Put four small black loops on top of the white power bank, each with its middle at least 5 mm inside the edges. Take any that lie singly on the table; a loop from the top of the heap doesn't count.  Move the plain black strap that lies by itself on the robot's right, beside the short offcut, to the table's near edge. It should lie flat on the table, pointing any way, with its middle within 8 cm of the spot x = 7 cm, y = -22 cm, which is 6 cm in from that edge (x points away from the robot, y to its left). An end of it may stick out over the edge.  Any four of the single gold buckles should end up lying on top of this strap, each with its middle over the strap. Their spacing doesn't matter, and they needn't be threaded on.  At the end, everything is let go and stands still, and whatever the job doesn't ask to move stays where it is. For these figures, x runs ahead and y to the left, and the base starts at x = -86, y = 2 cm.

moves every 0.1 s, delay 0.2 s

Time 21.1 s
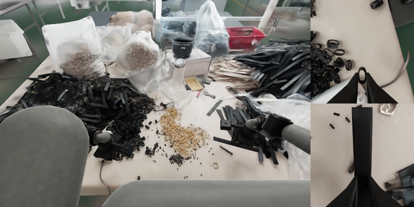C546 R592657336482598505525500597014e619566257 L460654321519598493470499405011e413556257

R493520449499471499490 L474500550500488498490
R497533463500476499490 L472501551501487499490
R498532482500488500490 L481507542501489499504
R495524492499496501490 L486514533501491499500
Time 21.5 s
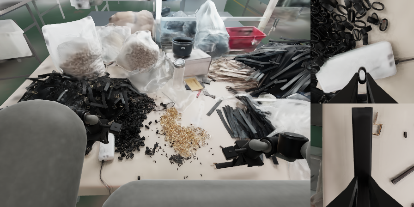C546 R588661316483599497482500598014e624555252 L445654341520598496490498401011e417563263

R495513500 L496519517500497499500
R497506501 L502519505
R497502501501499500521 L505513500500501500490
R498501501501499500521 L503508500500500500504
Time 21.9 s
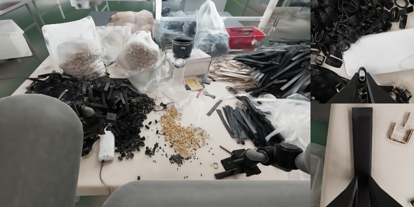C546 R588669312483598495476501597014e622561250 L439659352521598499500499400011e423569270

R499501501501499500517 L500505499500500500514
L500504499501501501512
R498487502500501500500 L500502500501501501509
R497473503500502500500 L501503500
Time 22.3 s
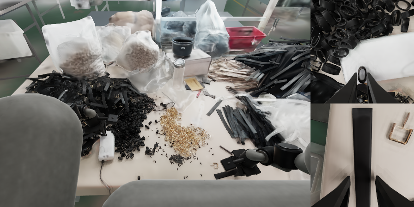C546 R588669312484599495476501597034e623561250 L440660352521598499500499400018e424571270

R492468525501514500500 L502492498
R490471547501526499500 L503479496
R478482561501531501500 L516481480500498500517
R471492567501531502500 L527490464499497500517
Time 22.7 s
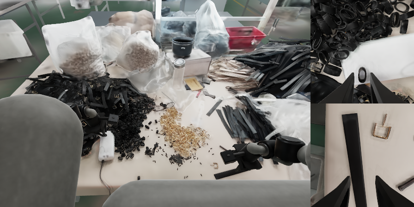C546 R587660319485599498495502600034e621561254 L442656352521598500499501400022e422569268

R471498570502531502500 L539502450498497500510
R470498569502530502500 L539509444497497500500
R473500557502524502500 L538505448498497500500
R478503545502518502500 L538502451499496500500
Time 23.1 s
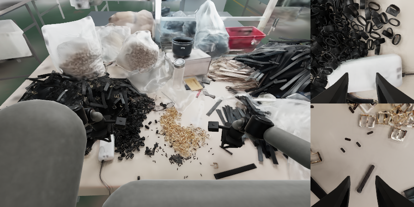C546 R580659342485599504534501594034e612576261 L453652340521598501502501400038e417564262

R487510523501509501500 L539502451499496500500
R495514508501503500500 L540503449498497500500
R499510501 L539504451499497500500
R501505500 L539503454500497501500
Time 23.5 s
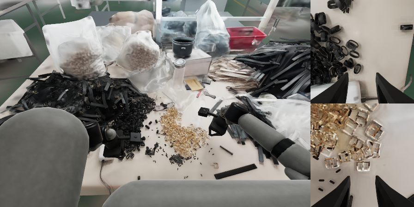C546 R573661356484598509553501585034e599584272 L470653321521598502507500400038e415563257

R499501502 L528513467
R499500502 L520521480e509515501
R501500502 L507522494e507508505
R501500502 L503517498
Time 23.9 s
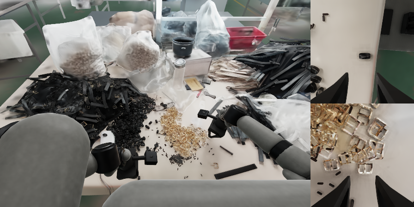C546 R573663355484598508554501584034e598585272 L483657304520598501509499400038e417567253

L502507504
L502503501
L502501501
L502500501
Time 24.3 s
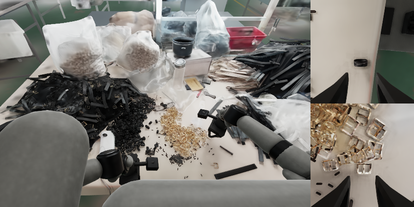C546 R573663355485598509553501585034e598585272 L484662303519598501510499401038e419570254

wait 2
R500508501500501500500 L504508501
R499516502500502500500 L506516502
R498516501 L505516502
R498511500500502500500 L505512500
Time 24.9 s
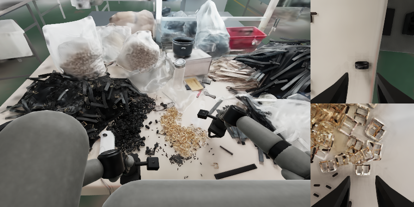C546 R573665356485598509554500584034e597585272 L484664304520598501510499401038e420571254

R499507500 L503507500
R500505500 L501506500
R501504500 L500505500
R501504500 L500505500
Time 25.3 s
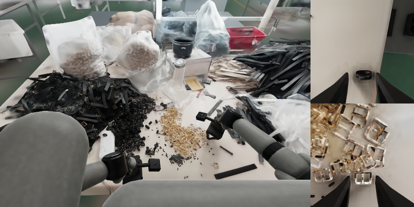C546 R572669356486599510555500583034e594587273 L486668304520598501510499401038e422575255

R501503500500500500481 L500503499500500500474
R500501500500500500481 L500501500501500500474
R500501499499500501490 L500500500501500500485e499497504
R500501499499500501493 L499500501500500500490e499496504
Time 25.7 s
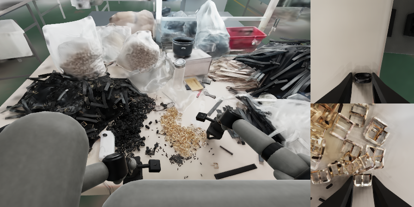C546 R573670357486599510555499583023e594588273 L486670304520598501510499401025e422575255

R500501499499500500493 L500500499499500500491
R500501498499501500493 L500501499499500500491
R500496499 L500496498
R500491499 L500490499
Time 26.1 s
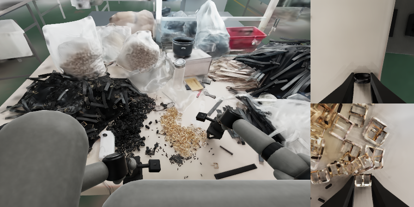C546 R573670357486598510555500583022e594587273 L486670304520598502511500401022e422575255

R501481498 L500480500
R501472496 L496474501
R504473493 L491475503
R506478491 L489480505
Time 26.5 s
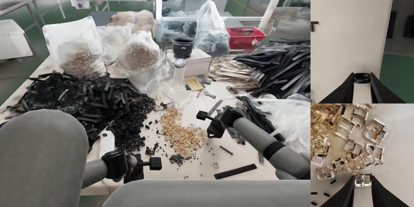C546 R572664356486598509556500583022e596586272 L487663305521598502510500400022e421571256

R504490491 L491490503e495484507
R502498494 L494496503e498490506
R499501495 L496500501
R500501496 L497501499
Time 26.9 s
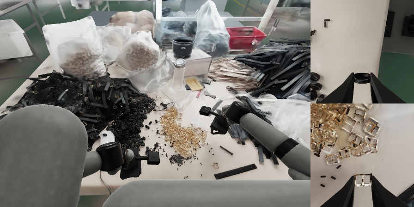C546 R574658355486598511556499583022e601583271 L485657307521598502509500400022e418566257

R500501497 L497501499
L498501499
L498502498
L499501498
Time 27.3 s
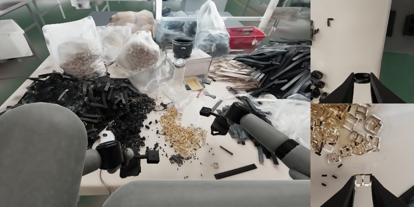C546 R574658354486599510556500583022e601583270 L485657307521598502510500400022e418566258

hold
hold
hold
hold
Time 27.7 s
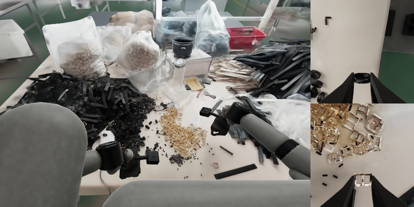C546 R574658354486599509556500583022e602583270 L484657306521598501510499401022e418565258

R510498490500492500490 L494493506
R520497479500486500490 L488486512
R538500463500478499490 L475487529
R549502454500473499490 L467493543
R555504447499470498490 L458499546
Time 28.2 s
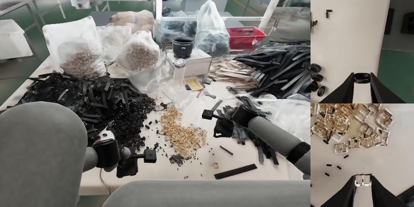C546 R577657349483598508543500590022e607578265 L481655308521598500511498401022e417563258

R555504446499469498490 L459499544e499489510
R553502448500469498490 L460498545e501493512
R553501450500470498490 L460496548
R538512466500480498490 L467495546
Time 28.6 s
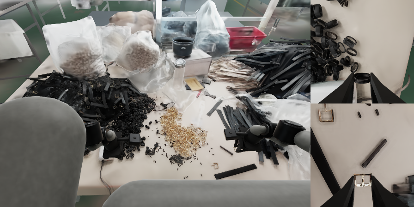C546 R596657329481598500501500600022e622562254 L464655325519598500511498401022e416558262

R524523481500489498490 L471498540
R504524495501495500490 L482502528
R496520499 L490504519
R498509503 L500502509
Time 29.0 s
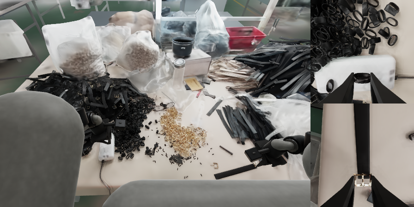C546 R610663316484599494476502597022e625554251 L447655342519598501513499401022e418559266

R501502504 L502500505
R501499504 L501498503
R502500503 L501498503
R502500502 L501498504
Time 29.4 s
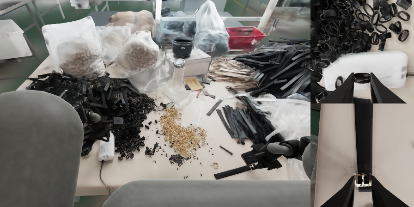C546 R608666316483598495476501597022e624559250 L447656343520598501512498401022e419561267

L501498504
L501499502
hold
hold
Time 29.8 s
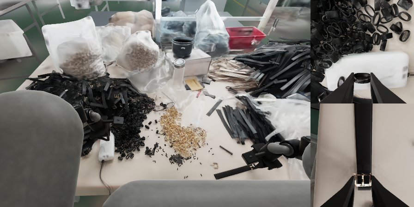C546 R609666317484599495476501597022e624559250 L448656344520598501511499401022e419561267

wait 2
R500504501 L497507500
R500508501 L494515499
R499508500 L494515499
R498505500 L498513497
R499502500500500500514 L500507500
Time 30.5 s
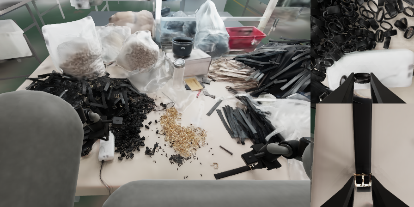C546 R609668317484599495475500597022e623561250 L446658345520598501510499401022e420562268

R500501500500500500513 L499504502
R500500500500500500510 L499502501501499500514
L500501501501500500511
R499487501500498500500 L500501501501500500509
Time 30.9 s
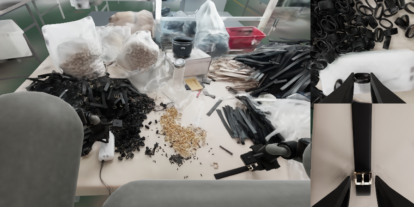C546 R609668317484599495476500597033e623562250 L446660344520598501510498401023e420564268

R498474501
R484469514500487500500 L504488502501500500507
R472473527500477499500 L507475502500501500507
R454485538500472501500 L531479509500506500505
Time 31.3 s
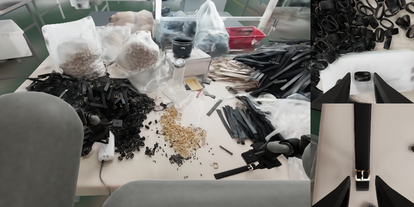C546 R608663318484598494471501596033e623559251 L446660344521598501510499400033e420564268

R445495542501471502500 L548490515499509501500
R443500545501471502500 L569500517499512499500
R441498545501471502500 L574502517499513498500
R443494549502471502500 L569501520499512499500
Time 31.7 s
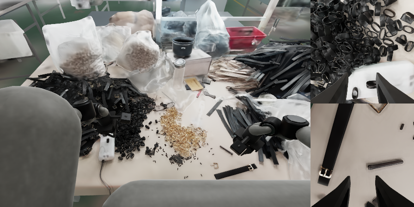C546 R592658331489599488436502577033e616570259 L459653350520598501501501400038e423564272

R444493548502471502500 L568498522500512500500
R454499538501477501500 L570497521500513500500
R463504528501482501500 L572499519499513499500
R478510515500491502500 L556509514500510499500
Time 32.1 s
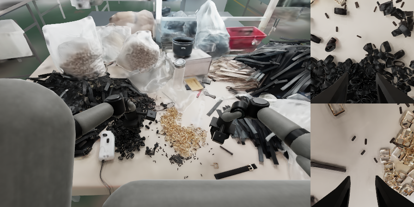C546 R573659347493598484411501546033e599577279 L485655357520598496484499401038e437571283

R490514505 L539519509500508499500
R498508502 L518522502499505500500
R499503500 L505520499
R497499501 L501509501
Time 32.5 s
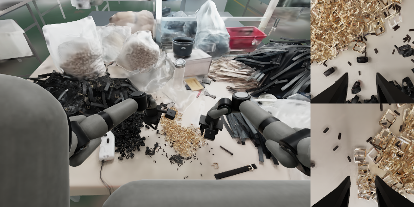C546 R566663351495598482407501536033e588577289 L505660362520598492471498404038e453575292

R497499501 L501503501
L502499502
L501499502
hold
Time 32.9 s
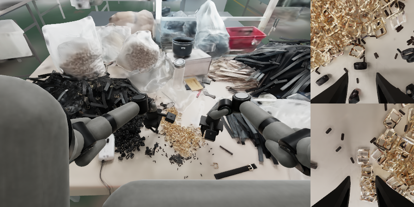C546 R566663351495598482407501536033e587577289 L504663362519598492471498404038e455576292

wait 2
R497508500500502500500 L501508500501495500500
R495517499501504500500 L502515500501491500500
R495517499500503500500 L503517497499492500500
R497515496499502500500 L502515496498495500500
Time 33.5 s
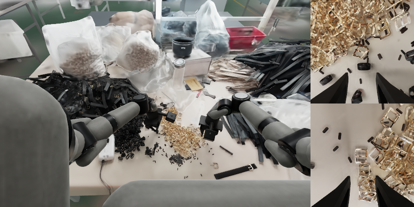C546 R564665353494599485407500538033e586578290 L505664364520598496476501403038e456577292

R499509499 L501508500
R499505501 L500505501
R499504500 L500504501
R499504500 L499504500
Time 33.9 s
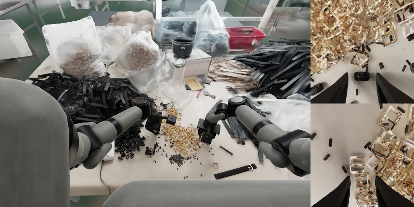C546 R564669351493598484408500539033e584579290 L506668363521598495479499402038e459579292

R499503500500500499478 L500503499500500500474
R499502500500500499478 L501502499500500500474
R500502499500500499488 L501501499500500500485
R501502499500500499495 L500501499500500500491
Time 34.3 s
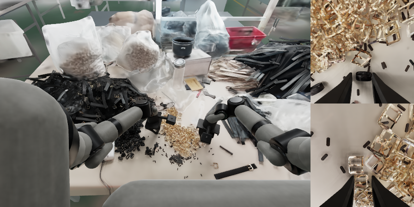C546 R564670352493598484408500540020e583579290 L505669363520598495480499402025e460579292

R502502498499500499495 L500501499500500500491
R502502498499500499495 L500501499500500500491
R501496500500500500505 L499496499
R501491499 L500491499
R501481498 L500480499
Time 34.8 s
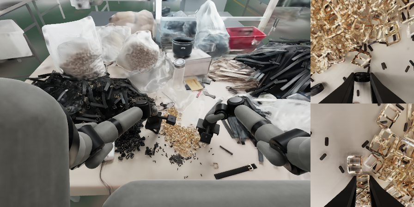C546 R563670352493598484408500540017e584579290 L505669363520598495480499402022e459579292

R506474498 L497474496
R510475495 L490474497
R511480491 L486479496
R510491492 L489491494
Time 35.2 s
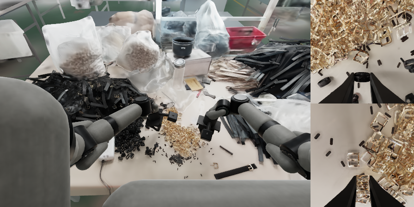C546 R562662352492598484408499540017e589579287 L506661363522598496479501402022e455578291

R506499495 L494499495
R502501499 L499501496
R500500499 L500501496
L500501496
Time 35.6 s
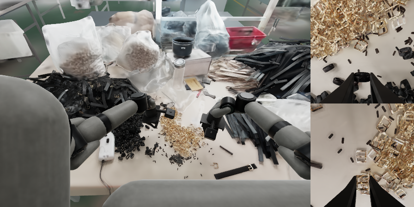C546 R565658350493599485408499539017e594578284 L503657363521598497480501402022e451576290

L500501496
L500501497
hold
hold
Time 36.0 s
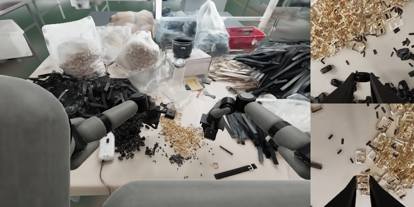C546 R565658350493598484408499540017e594578284 L503657362521598496480500402022e451576290

hold
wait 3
R510498491500507500500 L493493497
R520497481500515499500 L485485493
R537501464499524499500 L466488486500499501490
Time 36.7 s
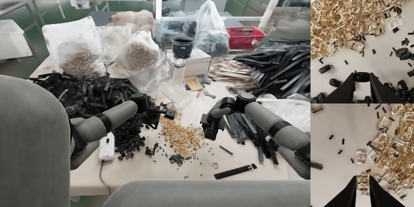C546 R565658349492598485409499541017e596578282 L503657361521598495480499402022e449575290

R548505452498530499500 L452496479500498501490
R554506446498534499500e550468443 L442503473
R554505446499534498500e545453452 L440506471500497501490
R552503449499533498500 L442503472
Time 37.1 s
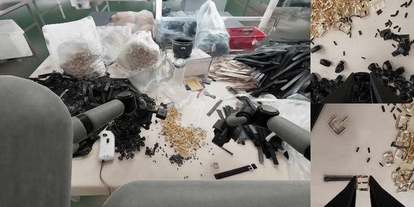C546 R578657336486598488430499571017e611573265 L490652355521598495481499402022e438571284

R551503450499532498500 L444500475
R535514464499521498500 L443499475502499500490
R522523480499511497500 L443500474501498500490
R504522495501504500500 L447500475
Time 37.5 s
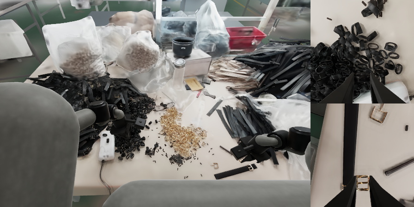C546 R596658318483598494469500595017e624555252 L468653343520598495483498401022e424563273

R499519500 L452500478
R498509504 L468502486502499500490
R497503504 L481505493
R499499504 L494503499
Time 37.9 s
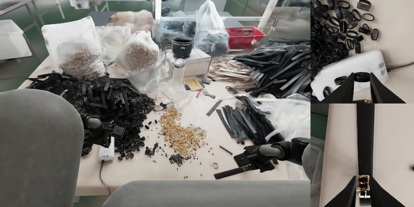C546 R600665314484599494475501597017e624556251 L448654333520598495485498401022e416554264

R500499504
R500499504 L501499504
R500499504 L501499504
R500500502 L501499504
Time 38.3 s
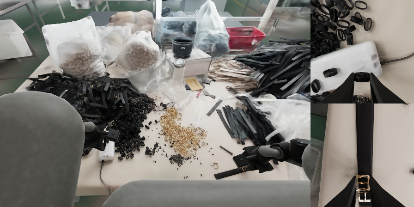C546 R599666314483598495475501597017e624557250 L445655331520598495486498401022e415553263

L501500502
hold
hold
hold
